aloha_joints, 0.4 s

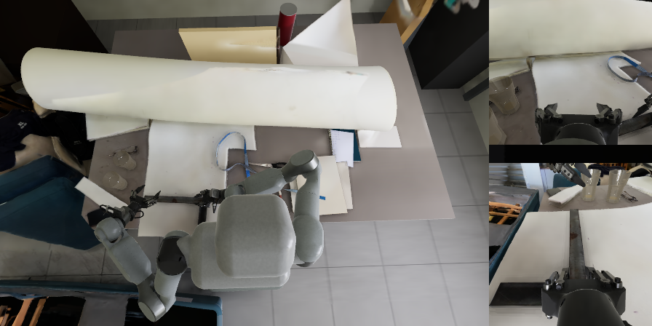R joints 9 74 -89 107 72 -16 17, 250 250 33, 4 74 -67, 100 -6 0, 36. L joints 97 -68 -88 -115 -7 29 72, 295 446 148, 75 -32 -57, -38 -93 3, 89. Camera 18 -18 1337, 32 0 -95, -3 -100 0
[1.685, -1.190, -1.539, -2.002, -0.115, 0.513, 1.255, 1.00, 0.148, 1.297, -1.549, 1.868, 1.258, -0.278, 0.300, 0.40]

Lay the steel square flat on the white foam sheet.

[1.685, -1.190, -1.539, -2.002, -0.115, 0.513, 1.255, 1.00, 0.113, 1.287, -1.538, 1.851, 1.223, -0.284, 0.283, 0.00]
